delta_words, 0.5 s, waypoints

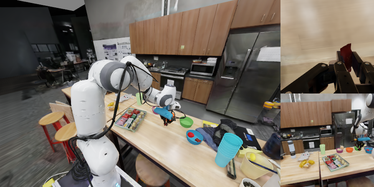R 185 594 611, -3 100 -2, -70 0 71, 20. Camera 701, -2 44 90, 100 5 0

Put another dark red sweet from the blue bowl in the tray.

R left 201 up 4 away 86 tipaway 1 ccw 12 tipright 1 close 20
